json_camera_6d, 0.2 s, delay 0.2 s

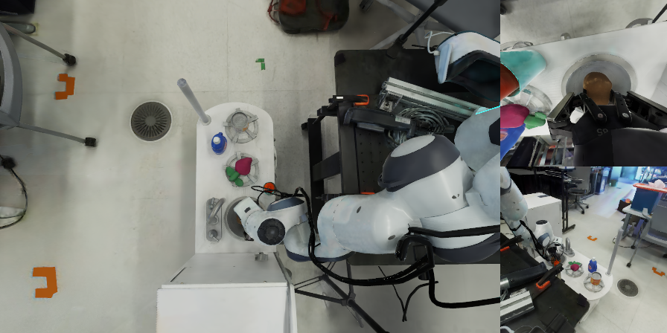R -13 193 1019, -20 8 98, -12 99 -11, 49. Camera 1035, 0 -13 -99
{"arm": {"position": [-0.013, 0.193, 1.019], "rotation": [0.974, 0.136, 0.183, -0.117, 0.987, -0.108], "gripper": 0.049}}

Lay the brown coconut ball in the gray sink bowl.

{"arm": {"position": [-0.016, 0.197, 1.031], "rotation": [0.973, 0.149, 0.175, -0.130, 0.985, -0.115], "gripper": 0.015}}
